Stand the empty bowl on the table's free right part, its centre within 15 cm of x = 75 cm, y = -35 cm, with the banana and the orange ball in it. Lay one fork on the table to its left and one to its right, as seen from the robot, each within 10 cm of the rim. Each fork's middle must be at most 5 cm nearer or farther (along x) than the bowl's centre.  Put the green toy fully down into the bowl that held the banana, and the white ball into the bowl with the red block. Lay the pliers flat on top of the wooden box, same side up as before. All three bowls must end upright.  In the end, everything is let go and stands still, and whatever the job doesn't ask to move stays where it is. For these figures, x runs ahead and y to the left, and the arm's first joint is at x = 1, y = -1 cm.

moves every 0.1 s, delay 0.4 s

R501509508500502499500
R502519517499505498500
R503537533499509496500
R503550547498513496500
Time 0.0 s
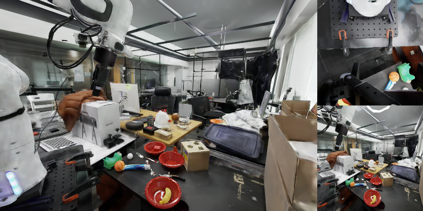C512 R440515371462592493449485585088e361426322

R503562557497516495500
R503569562497518495500
R504572564497519495500
R504573564497519495500
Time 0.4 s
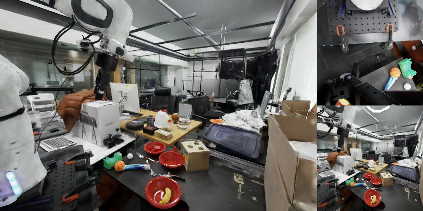C512 R442523378466594496453487588088e364424325

R505573564497520495500
R505573565497520495500
R505576567497521495500
R506579571497521495500
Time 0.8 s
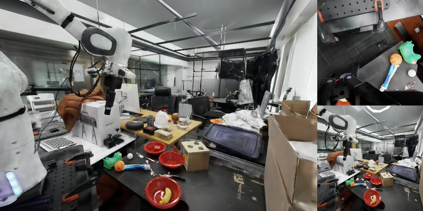C512 R443543396474596499468492594088e376421335

R507581575497521496500
R509584577497522496500
R511587577497521495500
R512589576496521495500
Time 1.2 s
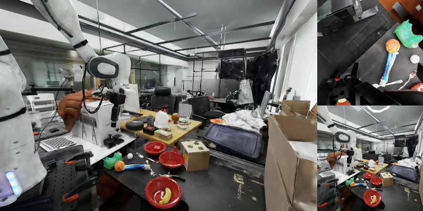C512 R445564414483598501486496599088e394421351

R513590575496521494500
R515591574496521493500
R516586567496519492500
R516581561496517492500
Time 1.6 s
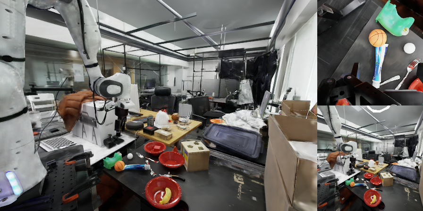C512 R446586435489599503506498600088e412431374

R516566544497514493500
R515553531498511494500
R513534515499507496500
R511519505499505497500
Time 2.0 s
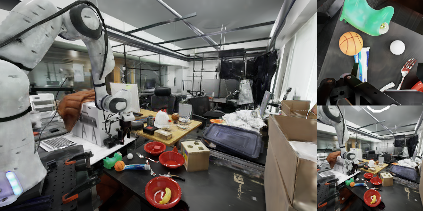C512 R447610454495600501525500597088e419449397

R509505501500503498500
R506497501
R504495502
R503495502
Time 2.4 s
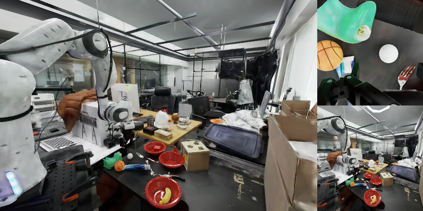C512 R449623460499600500532501595088e418462407

R502495502
R502495501
R502495501
R502495501
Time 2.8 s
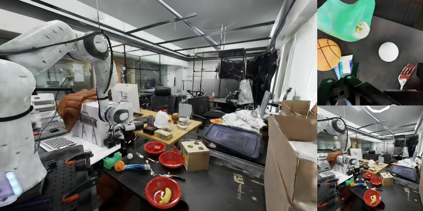C512 R450624460500600500533500594088e419463408

R502495501
R501496501
R500498500
hold
R499500498
R499500497
R499500497
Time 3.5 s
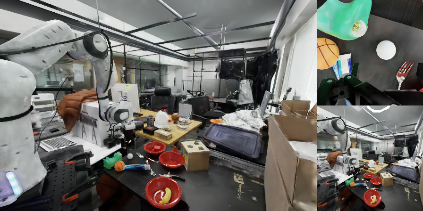C512 R451623461501600501534499594088e418462408

R499500498
R499500498
hold
hold
hold
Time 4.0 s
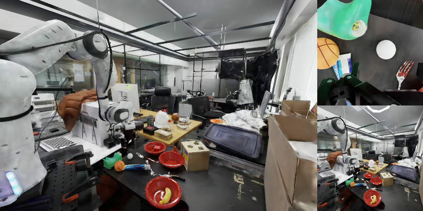C512 R450623460501600500535500594088e418462408

R499516505500499501482
R499533510500499501482
R500548511500499501482
R500559512500499500493
R501554511
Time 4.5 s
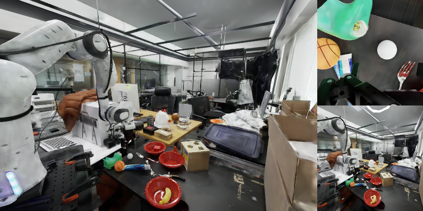C512 R450623460500600500535500594085e418464409

R502545511
R503530512503499499500
R504519512503499499500
R503512511503500499500
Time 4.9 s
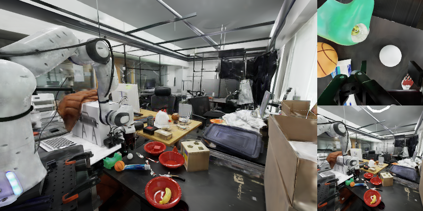C512 R449633460499600497534503594067e419470411

R503509510503500500500
R502509508
R501509507
R501509506503499500460
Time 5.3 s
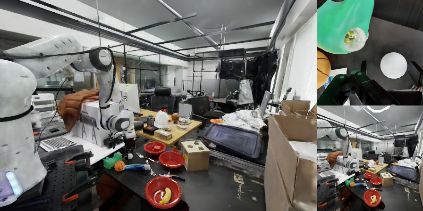C512 R450639461499600497534503594067e420476414

R500507504502499500460
R501504502501499500460
R501501501501499500460
R501499501501500500460
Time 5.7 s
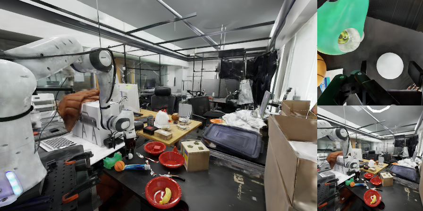C512 R450640462500600499534501594063e420478414

R501498500500500500462
R500499499500500500462
R499499499500500500462
hold
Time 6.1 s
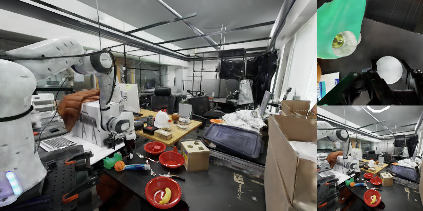C512 R450641463500600500534500594039e420479414

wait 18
R500482500
R501465500
R511443506499501500490
R520426511499502501490
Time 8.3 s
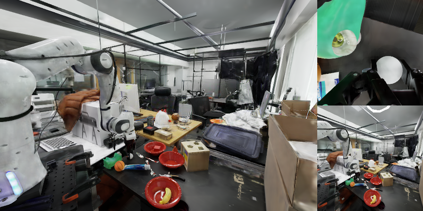C512 R450641463500600500534500594039e420478414

R538425519498503501490
R553430526498504501490
R567453533497504501490
R577476540498504501490
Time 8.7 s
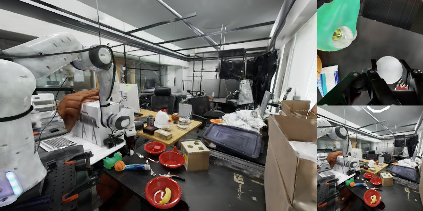C512 R453630466501600502535498594039e420471411

R575508541498504501490
R570535541498504501490
R553560532498503500490
R538575525
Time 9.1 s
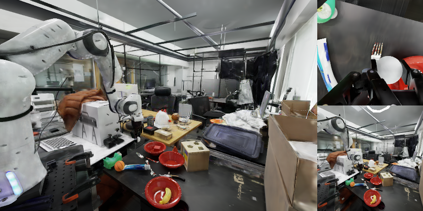C512 R469609475500600501539499592039e421464407

R523574517
R515566513
R512549510
R511535509
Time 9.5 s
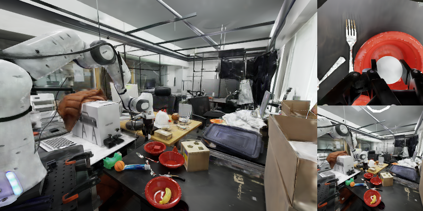C512 R484617483500600501542499591039e427477409

R511521507
R510513505
R509508503
R507507501
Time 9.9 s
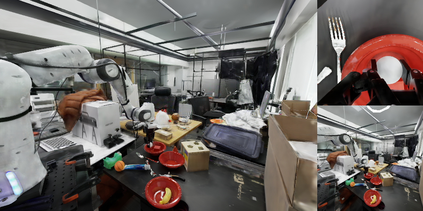C512 R485632485500600500541500591039e430492412

R507506501499501500514
R506503502500501500513
R504501503500500500513
R502499502500500500505
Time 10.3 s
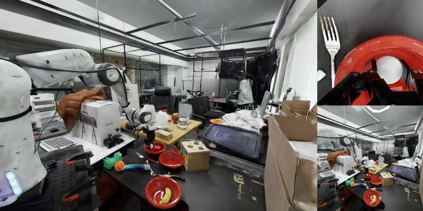C512 R486635486500600500541500591039e430496412

R500498502
hold
hold
hold
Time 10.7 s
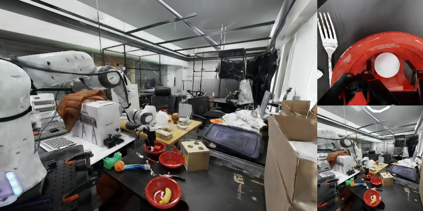C512 R488636486499600500542500591052e431498412

hold
hold
hold
hold
